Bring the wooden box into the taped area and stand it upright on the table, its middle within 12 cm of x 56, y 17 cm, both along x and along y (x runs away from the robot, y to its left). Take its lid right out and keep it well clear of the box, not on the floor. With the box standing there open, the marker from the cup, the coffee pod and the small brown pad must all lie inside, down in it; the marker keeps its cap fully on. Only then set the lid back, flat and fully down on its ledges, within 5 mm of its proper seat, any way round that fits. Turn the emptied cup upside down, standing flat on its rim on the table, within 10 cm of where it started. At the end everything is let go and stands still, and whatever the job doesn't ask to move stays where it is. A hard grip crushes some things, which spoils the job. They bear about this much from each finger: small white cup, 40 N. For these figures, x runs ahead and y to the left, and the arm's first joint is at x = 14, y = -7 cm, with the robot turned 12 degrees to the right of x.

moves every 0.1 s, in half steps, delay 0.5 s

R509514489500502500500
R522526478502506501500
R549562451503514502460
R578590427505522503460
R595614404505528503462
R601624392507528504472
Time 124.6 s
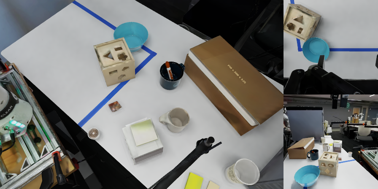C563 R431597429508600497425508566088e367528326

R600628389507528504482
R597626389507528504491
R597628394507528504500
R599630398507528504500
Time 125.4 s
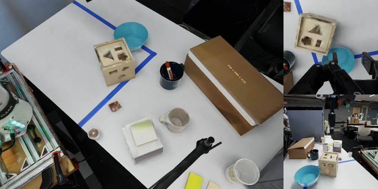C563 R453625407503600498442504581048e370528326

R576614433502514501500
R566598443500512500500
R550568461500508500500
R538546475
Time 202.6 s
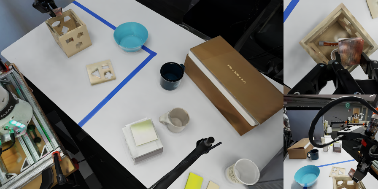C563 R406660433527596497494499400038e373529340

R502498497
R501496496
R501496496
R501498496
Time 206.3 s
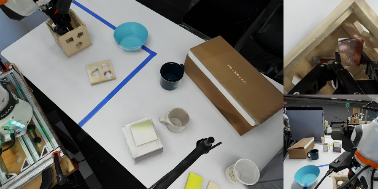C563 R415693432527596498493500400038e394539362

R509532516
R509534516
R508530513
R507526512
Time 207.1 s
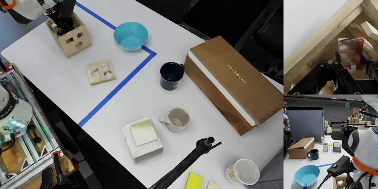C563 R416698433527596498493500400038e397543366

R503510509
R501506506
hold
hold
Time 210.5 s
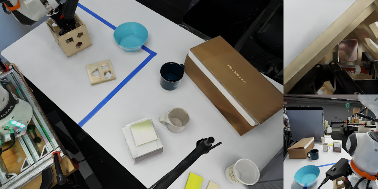C563 R417701435527596498492500400047e398545369

R468416501
R463394497
R459372497
R458356494
R461358491499506502500
R464366488501512503500
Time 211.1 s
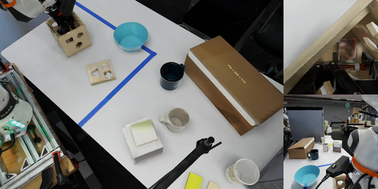C563 R416696435528596498491501400047e395542366

R480402487505538503500
R492434487508560506500
R502468489513582506500
R506488494516596508500
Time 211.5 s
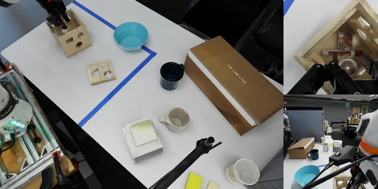C563 R411679437528596498491500400047e386535355

R511496502516604508493
R514496507517610511493
R516494513517612511495
R516496516517612511500
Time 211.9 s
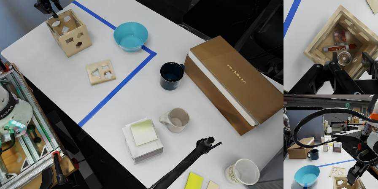C563 R408663435528596495472503404047e377530344

R515498517517612511500
R513500516517612511500
R513500516517612511500
R513500516517612511500
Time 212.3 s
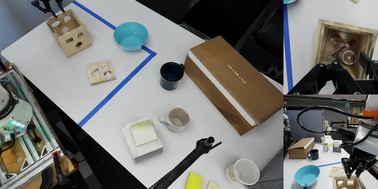C563 R410661432522597491429510430040e377529343

R515498517517612511500
R517498518517612511500
R517496518518606509500
R517494518518600509500
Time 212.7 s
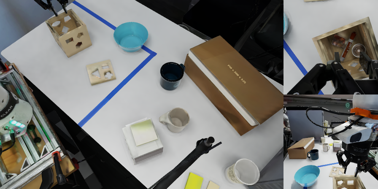C563 R413660432514598490403512480040e378529342

R514494519517586507500
R512494518516574506500
R509498516514554504500
R507500512511540505500
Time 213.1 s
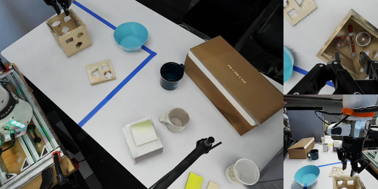C563 R416660431506599492407509535040e379529342

R503502509508526503500
R502502508507516504500
R501500510505510503500
R501500510505506503500
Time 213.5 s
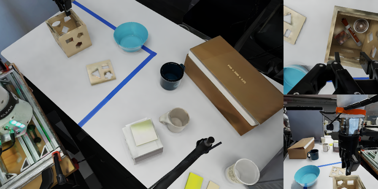C563 R418659432502600496429504570040e379529342

R501500510505506503500
R501502510505504503500
R501502510505504503500
R500502507
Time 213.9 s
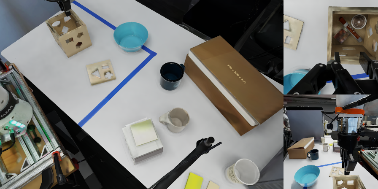C563 R418659432501600498437503578040e379529341

R499502504
R498504503
R498504503
R499504502
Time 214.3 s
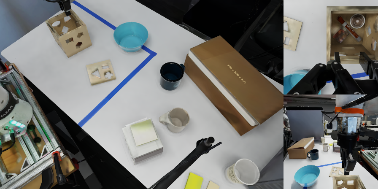C563 R418659433500600499439501579040e379529341

R499502502
hold
hold
R512506489500502500500
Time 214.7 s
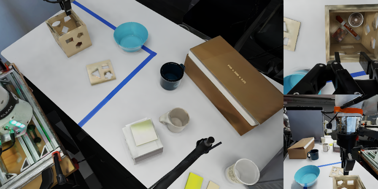C563 R419659433500600500440500580040e379529341

R524510475
R555518438500510500500
R582526408500516500500
R605534382498522499500
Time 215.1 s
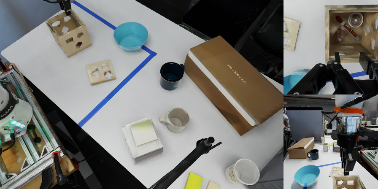C563 R419659433500600500440500580040e379529341

R613538369499524497500
R607554372499524497500
R599568381499522497500
R586596396499520497500
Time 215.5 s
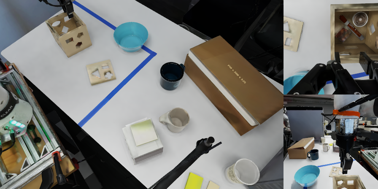C563 R423661429499600500442499581040e380529341

R578622408498520499500
R568638423498518499500
R561644433497516501500
R551630448496512499500
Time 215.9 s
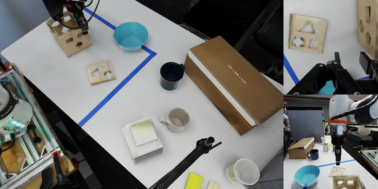C563 R439668411499600500452499588040e384529339

R547612459496510499500
R539580478496508499500
R534556489497506498500
R526532498
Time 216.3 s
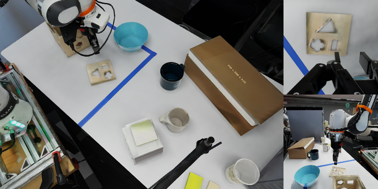C563 R451684397500600502463498593040e394532343

R521516502
R516506501
R516502501
R514502500
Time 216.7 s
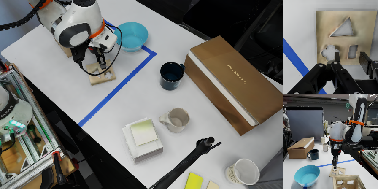C563 R455699390499600501467499594040e408539349

R513502499
R510502499
R504504501
hold
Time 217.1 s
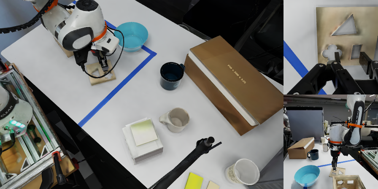C563 R456702390499600501468498595040e411541350

hold
hold
hold
hold
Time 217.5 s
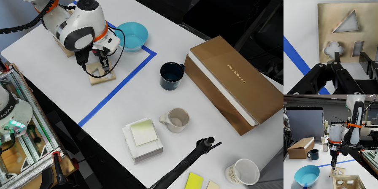C563 R458702390501600501468500595040e411541351

hold
hold
hold
hold
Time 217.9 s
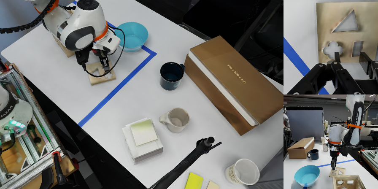C563 R458703390501600500468500595040e412542351

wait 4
R500502500
R500508500
R500512500
R500518500
R500524500
R502526501
R503528502
R506528506
R504528508
R506528509
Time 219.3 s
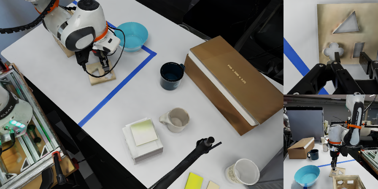C563 R458703389500600499468501595040e412542352

R506530509
R506524509
R506522509
R504520508
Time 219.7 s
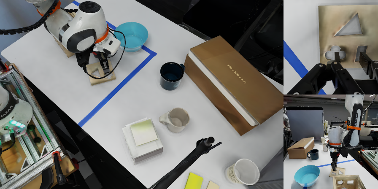C563 R457706389499600498468501595040e414544353

R504518508
R506518506
R506514506
R506512506
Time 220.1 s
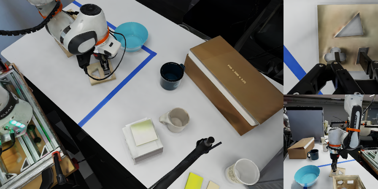C563 R457708389499600498468501595040e415545354

R504510508
R504508508
R504508508
R503508507
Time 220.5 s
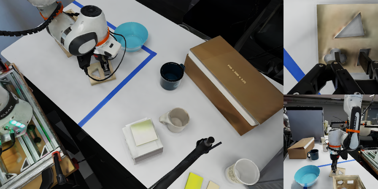C563 R457710389499600498468501595040e416546355

R501506503
hold
hold
hold
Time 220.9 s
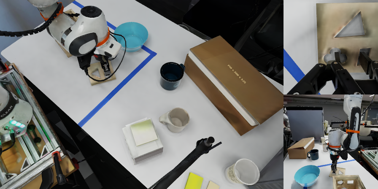C563 R458710389499600499468501595040e417547355

hold
R500498500500500500460
R500498500500500500460
R500498500500500500462
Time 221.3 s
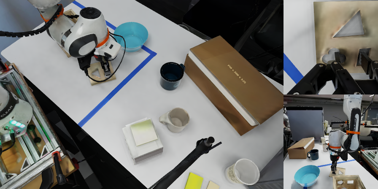C563 R458711390500600500468500595040e417548356

R500498500500500500468
R500498500500500500468
R500498500500500500468
hold
